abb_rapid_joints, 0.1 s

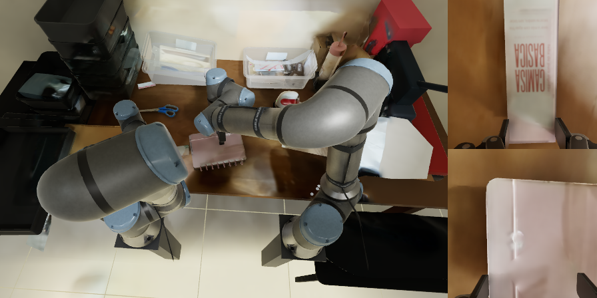R joints -38 -110 -108 -62 97 126, 396 31 60, -20 -5 -98, -94 -25 21, 88. L joints -59 -77 -151 -42 90 108, 300 331 39, 0 0 -100, -97 -23 0, 50. Camera -190 -12 978, 50 2 -87, 6 -100 1
T_ROB_R: MoveAbsJ [-38.5,-110.1,-107.8,-61.5,97.1,125.5], vmax, fine, tool0;
T_ROB_R: g_MoveTo 87.6;
T_ROB_L: MoveAbsJ [-58.5,-77.3,-150.5,-42.2,89.8,108.0], vmax, fine, tool0;
T_ROB_L: g_MoveTo 50.5;

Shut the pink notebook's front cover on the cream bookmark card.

T_ROB_R: MoveAbsJ [-38.1,-108.9,-108.2,-62.2,97.3,125.9], vmax, fine, tool0;
T_ROB_L: MoveAbsJ [-69.4,-79.9,-149.0,-41.1,89.8,97.1], vmax, fine, tool0;
T_ROB_L: g_MoveTo 48.5;
